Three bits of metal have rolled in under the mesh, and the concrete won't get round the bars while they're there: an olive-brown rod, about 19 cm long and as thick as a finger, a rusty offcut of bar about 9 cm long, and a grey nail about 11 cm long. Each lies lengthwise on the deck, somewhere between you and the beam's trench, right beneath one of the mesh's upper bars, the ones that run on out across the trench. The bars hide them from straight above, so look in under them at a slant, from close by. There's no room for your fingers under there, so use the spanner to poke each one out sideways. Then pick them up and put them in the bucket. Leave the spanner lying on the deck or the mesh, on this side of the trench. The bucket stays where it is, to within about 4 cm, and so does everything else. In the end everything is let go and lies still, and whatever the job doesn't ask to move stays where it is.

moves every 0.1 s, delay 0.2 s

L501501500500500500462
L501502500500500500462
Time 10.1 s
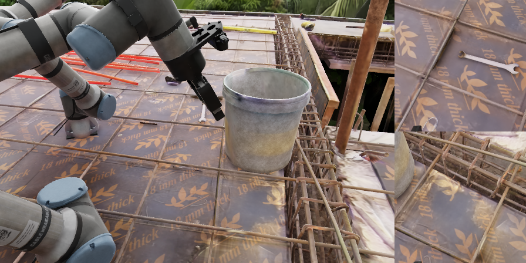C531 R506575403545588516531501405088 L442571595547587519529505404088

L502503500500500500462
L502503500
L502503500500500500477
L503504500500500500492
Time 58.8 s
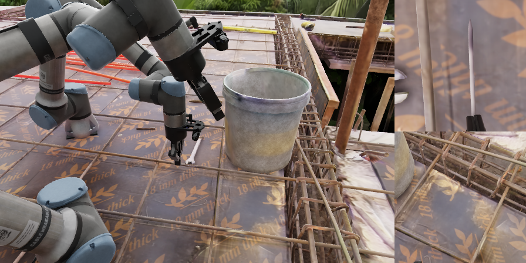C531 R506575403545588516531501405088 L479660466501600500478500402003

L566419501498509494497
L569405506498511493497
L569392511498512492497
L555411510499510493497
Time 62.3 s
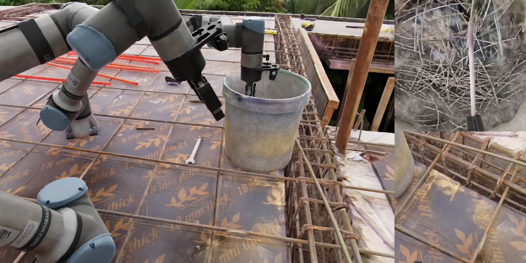C531 R506575403545588516531501405088 L545631504502600499477500403003

L502551518501493506497
L500531510501496503497
L500518505
L499511503
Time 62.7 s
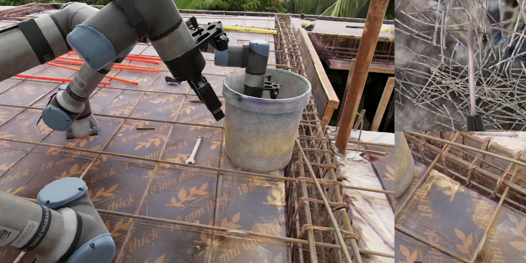C531 R506575403545588516531501405088 L546647510496600500485499401003

L499508502
L499506501
L500504500
hold
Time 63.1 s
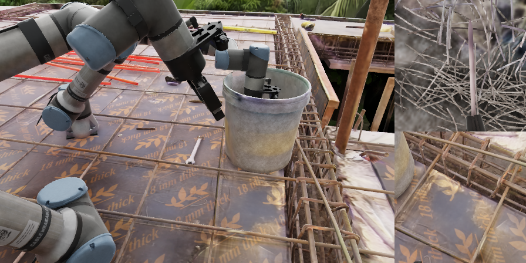C531 R506575403545588516531501405088 L546650511495600500486499401003

hold
hold
L500498499
L500498499
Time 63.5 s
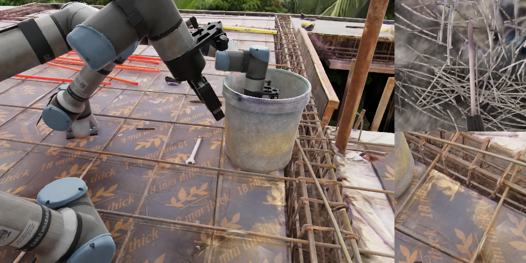C531 R506575403545588516531501405088 L546651511495600500486499401003

L500498500
L500498500
L500498500
L500498500
L500498500
L500498500500500500521
L500497500500500500521
L500495500500500500521
L500494500500500500521
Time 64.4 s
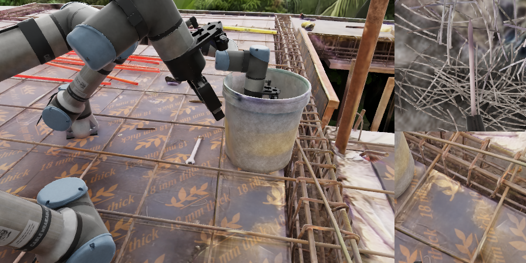C531 R506575403545588516531501405088 L546650511495600500486499401003

L500495500500500500508
L500497500
hold
hold
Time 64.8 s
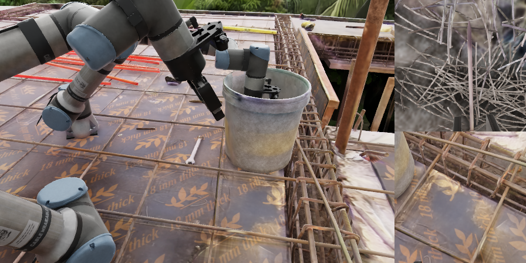C531 R506575403545588516531501405088 L546649511495600500486499401024

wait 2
L498480499499501499500
L489429498499504494500
L474367497498507489500
L475376498499507489500
L457341498499509486500
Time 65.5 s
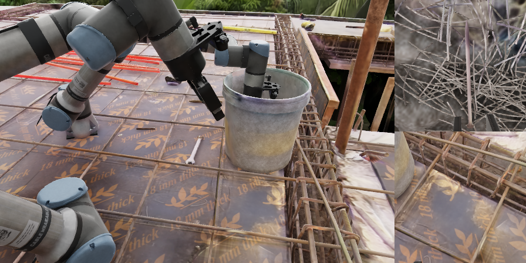C531 R506575403545588516531501405088 L545639511497600500484499401024

L464380498499507489500
L451368498499508488500
L461403499500506491500
L462414499500505492500
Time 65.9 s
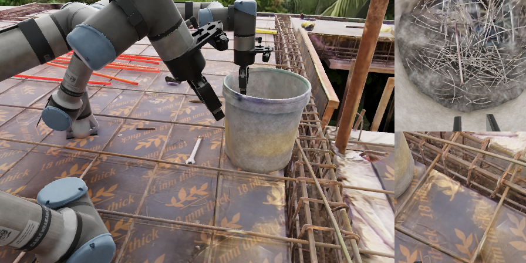C531 R506575403545588516531501405088 L536605510508600498478500403024

L473443499500504494500
L483464499500502496500
L490480500
L495491500
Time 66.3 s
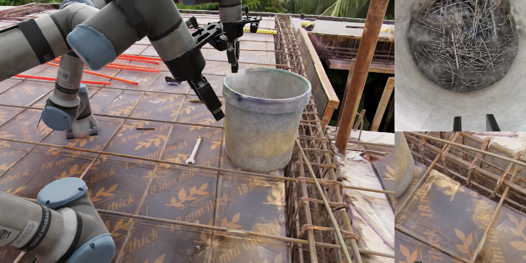C531 R506575403545588516531501405088 L528585510515599498474502404024

L497497500
hold
hold
hold
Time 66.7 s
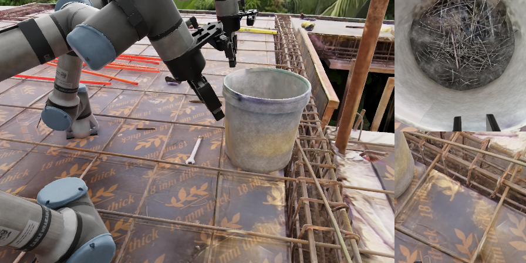C531 R506575403545588516531501405088 L527583510515599498473502404024

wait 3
L500502502
L497505507
L492509516500499501500
L485515527
L477521537501497502500
L468529547501497502500
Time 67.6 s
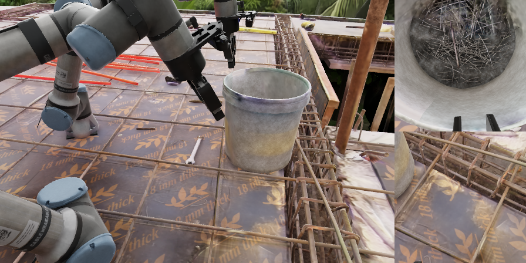C531 R506575403545588516531501405088 L525585512515599498474502404024

L458537554501496503500
L448545560501495503500
L437552564501495503500
L427559565501494504500
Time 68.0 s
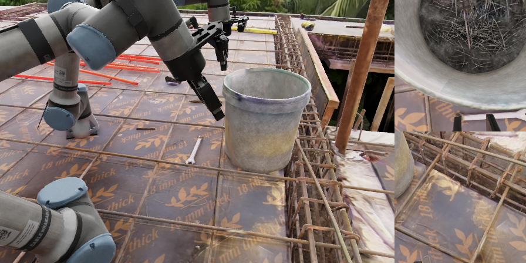C531 R506575403545588516531501405088 L517592523512599499476502403024

L417566563501494504500
L409573560501493504500
L428557544501495503500
L422561539501495503500
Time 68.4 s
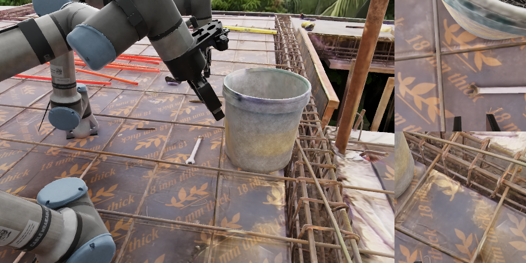C531 R506575403545588516531501405088 L499607539509600500481502402024

L417565534500495503500
L406573532500494504500
L398580528500494504500
L420563519500495503500
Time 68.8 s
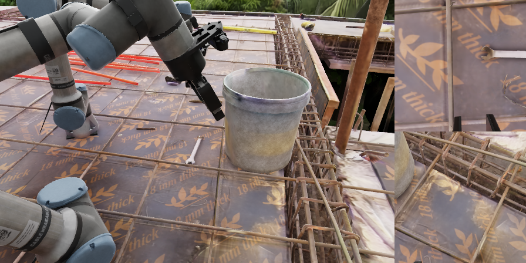C531 R506575403545588516531501405088 L480622548506600501485502401024

L419564514500495503500
L420564509500496503500
L417567505500496503500
L417567501499496503500
